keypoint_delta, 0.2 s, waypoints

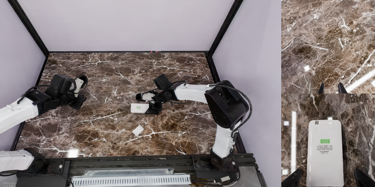R 53 810 414, -58 81 2, 3 0 100, 78. L -268 702 401, 27 81 51, 88 0 -47, 21. Camera 838, 2 85 53, 100 -2 0

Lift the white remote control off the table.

R494509498501501494501501503 L500500500496500502504500498
